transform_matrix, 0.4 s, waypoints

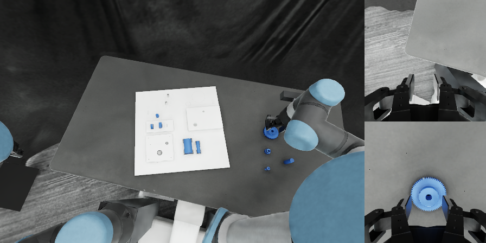R 461 -305 54, 0 1 -100, -1 -100 -1, 44. L 164 506 268, 0 0 -100, 26 -96 0, 29. Camera 143 26 758, 37 7 -93, 18 -98 0
right matrix: 1.000 -0.006 0.003 0.461 -0.006 -1.000 0.006 -0.305 0.003 -0.006 -1.000 0.054; gripper: 0.044
left matrix: 0.964 0.264 -0.004 0.164 0.264 -0.964 0.002 0.506 -0.003 -0.003 -1.000 0.268; gripper: 0.029

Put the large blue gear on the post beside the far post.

right matrix: 1.000 -0.006 -0.002 0.461 -0.006 -1.000 0.008 -0.308 -0.002 -0.008 -1.000 0.051
left matrix: 0.964 0.264 -0.004 0.164 0.264 -0.964 0.004 0.506 -0.003 -0.005 -1.000 0.268
